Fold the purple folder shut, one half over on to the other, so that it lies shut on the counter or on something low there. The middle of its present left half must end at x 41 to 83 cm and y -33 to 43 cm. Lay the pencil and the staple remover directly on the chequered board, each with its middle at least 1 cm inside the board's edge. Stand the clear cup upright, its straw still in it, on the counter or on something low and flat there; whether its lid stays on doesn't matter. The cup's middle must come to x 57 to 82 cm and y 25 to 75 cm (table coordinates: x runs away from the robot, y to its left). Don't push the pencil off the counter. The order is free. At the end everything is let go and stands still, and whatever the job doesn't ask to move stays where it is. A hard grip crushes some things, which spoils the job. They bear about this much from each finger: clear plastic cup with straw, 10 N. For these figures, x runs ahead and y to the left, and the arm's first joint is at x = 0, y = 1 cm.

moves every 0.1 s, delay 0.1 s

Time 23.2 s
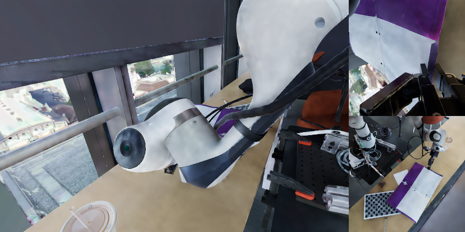C525 R494595376523560576470579447011e574481309

R508432525507500496490
R513423532503501496491
R518420532495502500493
R522421528487502503494
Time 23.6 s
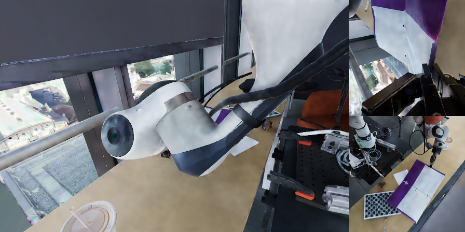C525 R493578381525553581472584453006e576476308

R520432519480502507494
R517443510476501509495
R511456499474500511495
R506464491474500511495
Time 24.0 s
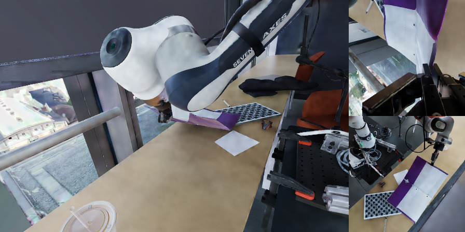C525 R494557388522567571465573442005e584460315

R502471487474499512495
R499475486475499512495
R498478487476499512495
R497480489476499512495
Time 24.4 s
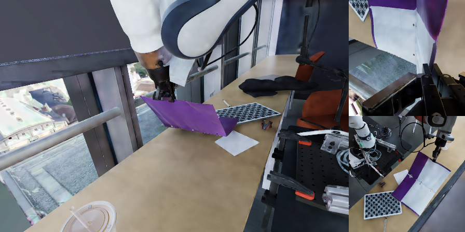C525 R492547386513585551456551426005e592450322

R498483491476499513495
R499485493477499513495
R502489497477499513495
R504492500478499513495
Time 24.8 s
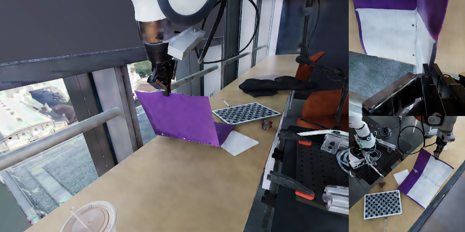C525 R488542383501596529450526417005e597446328

R507503503480499512495
R510511505484499509495
R511516505488499507495
R511517503491499506495
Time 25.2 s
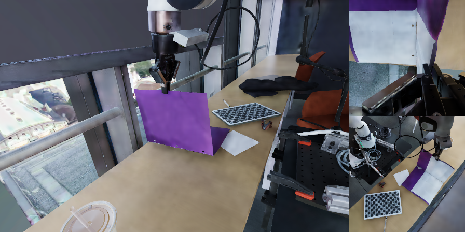C525 R488542385490599510448503415005e601444333

R509512500494499504495
R509509500495499503495
R509507501496499503495
R509508503496499503495
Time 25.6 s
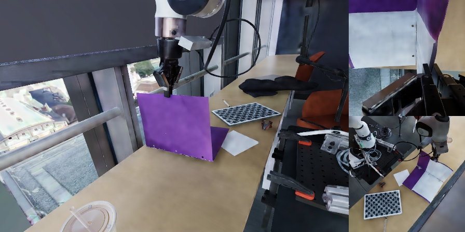C525 R489545386486599503448495414005e601444336

R510508505496500503495
R511509505496500502495
R510509504497500502495
R509508501
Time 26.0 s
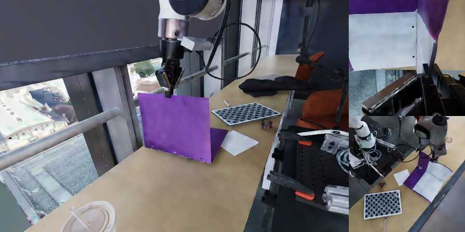C525 R489546388483599499448491415005e602444337

R508508500
R507507498
R507506498
R507506499
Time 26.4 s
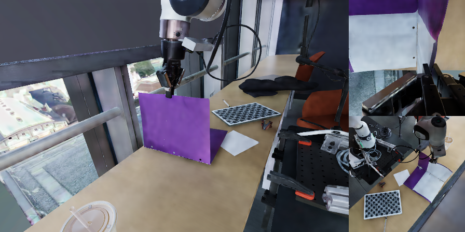C525 R490546388483599498448489415005e602444338

R507505499
R506505499
R506504499
R504503499
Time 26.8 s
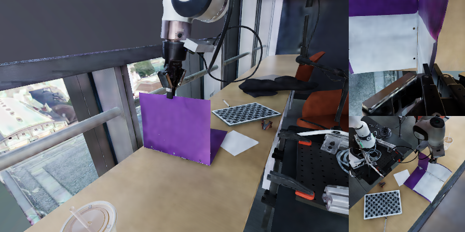C525 R491547388482598498449489415005e603444338

R502502499
R501502499
R501502499
R501502499
R505511507497500503540
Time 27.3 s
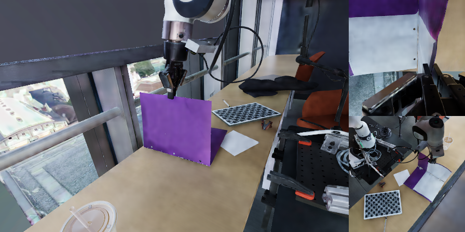C525 R491547388482598498449489415005e603443338

R509520515494501506540
R517525526490501509540
R521522536487501510540
R517513535488501509540
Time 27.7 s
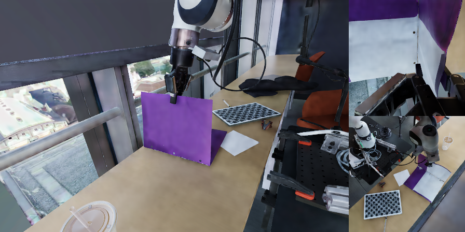C525 R495553391476597490449479416030e605444341

R514511536487500510535
R512512533485500510526
R509512525486499509517
R510516526485499509507
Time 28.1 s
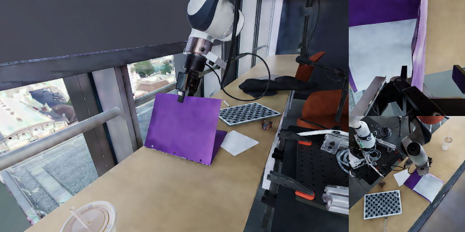C525 R503559402466592478451463421067e607445349

R508519527484498509500
R504518526484498509500
R503523528485498509500
R502527529487498508500
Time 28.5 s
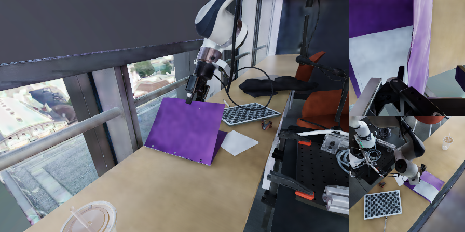C525 R510566408459584465454448428070e609450358

R501530529487498508500
R497522523491498506500
R495525522494498504500
R494528520496498503500
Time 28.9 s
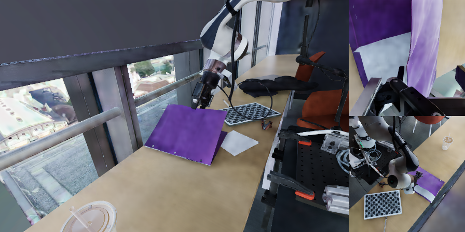C525 R515577416453577457458438434070e608458368

R494533520497498502500
R496536521498498502500
R497538522
R499533526
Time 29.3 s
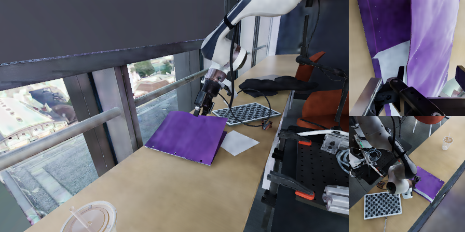C525 R517586419453576455459437435070e607465373

R500528530
R505514539
R508503543
R507497537
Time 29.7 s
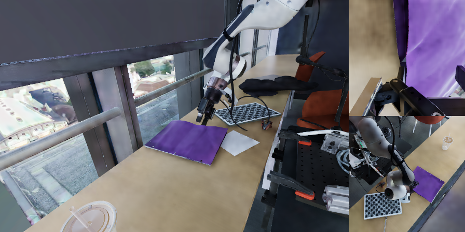C525 R519595425452576456459436435070e607472378

R508482533
R508471528499497499500
R505466521499497498500
R504463515499497497500
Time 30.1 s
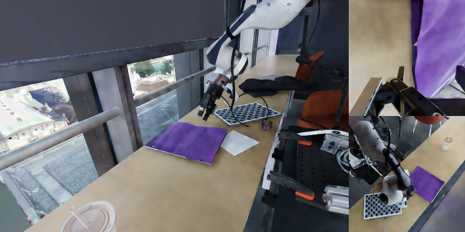C525 R522591434450574456461435435070e609474381

R503471509499498496500
R503480505499498496500
R503489503499498496500
R504494502499498496500
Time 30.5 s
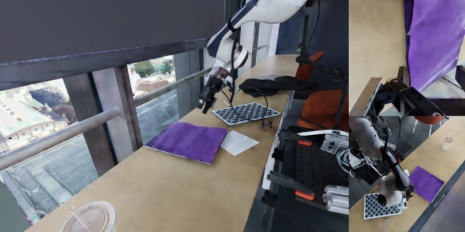C525 R522584436449574456462435435070e611472380

R504495502499498496500
R504495502499498496500
R503495503499499496500
R500496503
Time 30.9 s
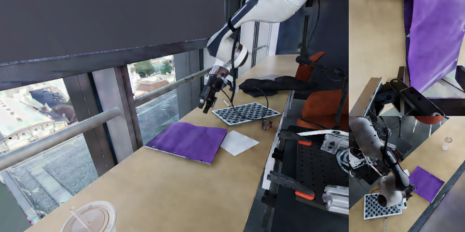C525 R523584436451574454461435435070e611472380

R499498502
hold
R499502500
R500502500
